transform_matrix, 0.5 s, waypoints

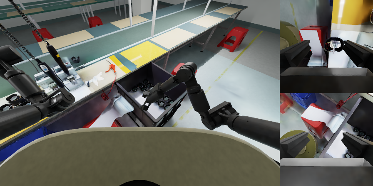R 448 -14 123, 12 49 -86, 97 -23 1, 78. L 442 602 119, 0 0 -100, 73 69 0, 78. Base. Camera 117 0 686, 59 0 -81, 0 -100 0
right matrix: 0.194 0.974 0.120 0.448 0.841 -0.228 0.490 -0.014 0.505 0.006 -0.863 0.123; gripper: 0.078
left matrix: -0.687 0.726 0.000 0.442 0.726 0.687 -0.005 0.602 -0.004 -0.003 -1.000 0.119; gripper: 0.078
base: 0.000 0.000 0.000

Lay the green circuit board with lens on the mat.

right matrix: 0.195 0.973 0.120 0.448 0.840 -0.229 0.491 -0.014 0.505 0.005 -0.863 0.123
left matrix: -0.687 0.726 -0.001 0.442 0.726 0.687 -0.006 0.602 -0.004 -0.005 -1.000 0.119
base: 0.011 0.005 -0.022
